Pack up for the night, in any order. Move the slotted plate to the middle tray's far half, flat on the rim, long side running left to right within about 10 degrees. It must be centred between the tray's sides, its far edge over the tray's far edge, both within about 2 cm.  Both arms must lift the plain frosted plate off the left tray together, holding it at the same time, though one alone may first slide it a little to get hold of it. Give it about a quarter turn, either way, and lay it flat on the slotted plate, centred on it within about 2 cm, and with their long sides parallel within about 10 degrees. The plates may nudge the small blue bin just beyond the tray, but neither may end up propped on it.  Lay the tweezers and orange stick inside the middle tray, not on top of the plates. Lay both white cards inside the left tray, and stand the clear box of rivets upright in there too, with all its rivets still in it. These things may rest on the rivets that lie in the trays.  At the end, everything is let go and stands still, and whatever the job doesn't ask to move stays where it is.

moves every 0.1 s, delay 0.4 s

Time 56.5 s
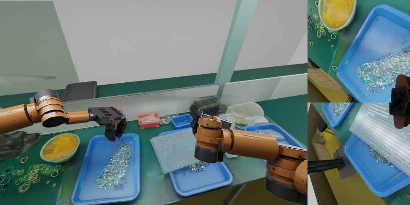C536 R566656381460587471413454481071e612609322 L448655380496592460507540591049e342586327 E500537

B481510521
B481511521
B481511521
B481511521
B481511521
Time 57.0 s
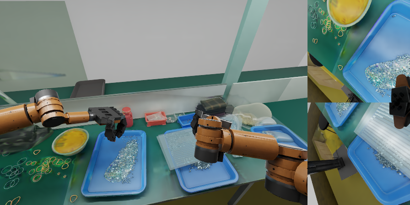C537 R569657381460587471413454481071e615609322 L451656379497592460506540591049e346586325 E500537

B481511521
B481511521
B481511521
B481511521
B481511521
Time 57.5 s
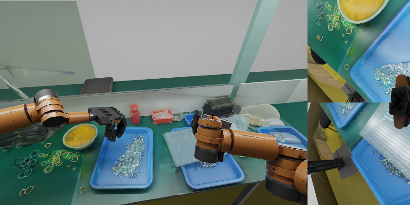C536 R566654383460587471413454481071e612607324 L448653382497592460507540591049e342584329 E500537

B481511521
B481511521
B481511521
B482511521
B482511521
